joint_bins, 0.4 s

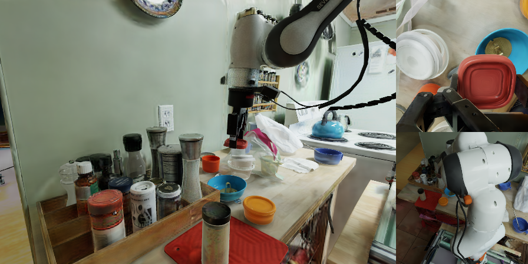R joints 48 -1 -13 -137 -4 140 16, 414 290 155, 7 0 -100, -38 92 -3, 69. Camera 63 758 303, 74 -65 -19, -66 -75 1

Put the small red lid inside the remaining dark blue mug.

117 130 118 136 126 124 142 83
